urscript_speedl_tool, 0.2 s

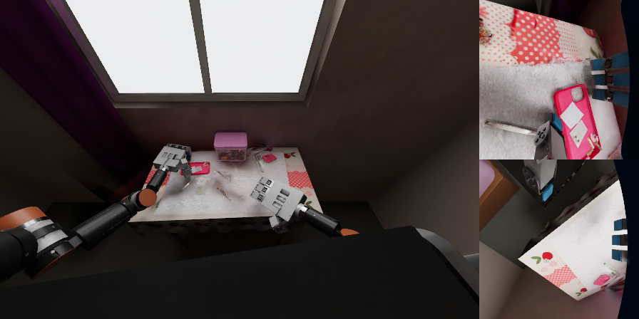R 152 632 265, 45 89 8, 24 -4 -97, 141, tips -103 -34 149, -165 -202 126, -134 -217 126, -104 -235 124. L -287 681 529, -11 99 3, -39 -7 92, 83, tips -102 52 142, -123 153 144, -95 169 143, -63 177 139. Base. Head -8 49. Camera 707, 0 75 66, 100 0 0

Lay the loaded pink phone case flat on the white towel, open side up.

speedl(in_tool([0.000, 0.000, 0.000, 0.00, 0.00, 0.00]), a=5) # right
rq_move(1) # right
set_thumb([0.000, 0.000, 0.000]) # right
set_index([0.000, 0.000, 0.000]) # right
set_middle([0.000, 0.000, 0.000]) # right
set_ring([0.000, 0.000, 0.000]) # right
speedl(in_tool([0.010, -0.003, -0.084, -0.01, 0.01, 0.01]), a=5) # left
rq_move(87) # left
set_thumb([-0.002, -0.006, 0.002]) # left
set_index([-0.019, 0.030, -0.001]) # left
set_middle([-0.018, 0.031, -0.001]) # left
set_ring([-0.018, 0.032, 0.003]) # left
set_base([0.000, 0.000, 0.00])
set_head([0.00, 0.00])
